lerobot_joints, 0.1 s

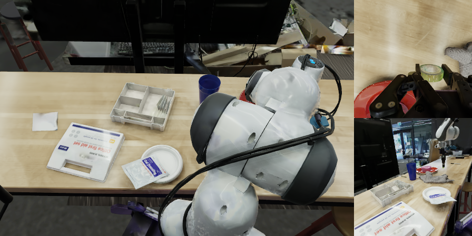R joints 1 -6 -12 -138 -2 132 -48, 469 -91 86, -1 0 -100, -62 78 0, 45. Camera -212 1 908, 58 25 -78, 41 -91 0
{"j1.pos": 1.4, "j2.pos": -5.6, "j3.pos": -12.2, "j4.pos": -137.6, "j5.pos": -2.1, "j6.pos": 131.9, "j7.pos": -48.0, "grip.pos": 51}

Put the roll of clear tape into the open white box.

{"j1.pos": 3.5, "j2.pos": -9.5, "j3.pos": -9.0, "j4.pos": -141.6, "j5.pos": -1.9, "j6.pos": 132.4, "j7.pos": -48.5, "grip.pos": 5}
